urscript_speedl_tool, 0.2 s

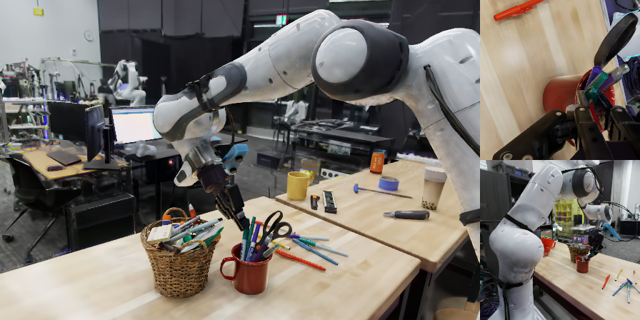R 25 311 639, 58 68 -45, 23 -66 -71, 11. Camera 428, 1 23 97, 100 -6 0

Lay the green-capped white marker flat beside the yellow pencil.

speedl(in_tool([0.056, 0.031, -0.074, 0.00, 0.00, 0.00]), a=5)
rq_move(254)
